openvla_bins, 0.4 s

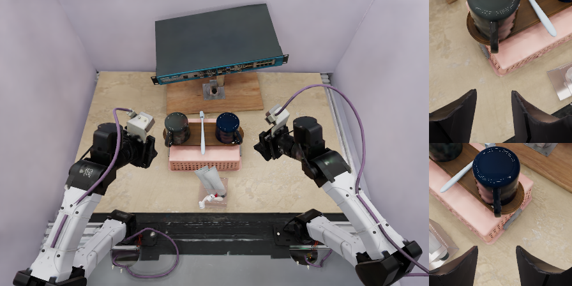R 151 -3 837, -59 -32 74, 74 -58 35, 42. L -207 20 819, 38 -33 87, 88 40 -23, 41. Camera 970, 1 -48 -88

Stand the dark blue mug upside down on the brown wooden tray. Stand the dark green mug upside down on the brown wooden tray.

done
